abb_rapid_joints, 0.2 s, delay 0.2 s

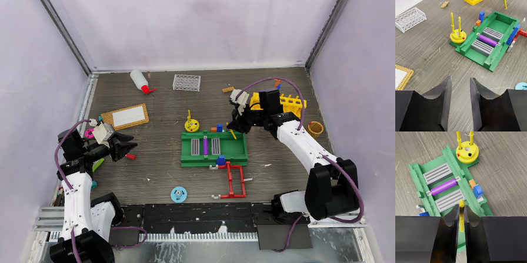R joints 12 76 52 -20 -44 -29, 302 -129 171, 35 79 -50, 89 -44 -7, 6. L joints 22 43 30 -23 72 36, 224 226 203, 57 -80 -18, -81 -58 0, 26. Camera -171 -29 950, 50 2 -87, -1 -100 -3
T_ROB_R: MoveAbsJ [12.1,75.8,51.7,-19.8,-43.7,-29.3], vmax, fine, tool0;
T_ROB_R: g_MoveTo 6.4;
T_ROB_L: MoveAbsJ [21.5,43.5,29.9,-23.2,72.3,35.7], vmax, fine, tool0;
T_ROB_L: g_MoveTo 26.3;

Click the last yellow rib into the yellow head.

T_ROB_R: MoveAbsJ [17.4,90.3,46.0,29.1,-52.4,-9.9], vmax, fine, tool0;
T_ROB_R: g_MoveTo 0.0;
T_ROB_L: g_MoveTo 27.0;
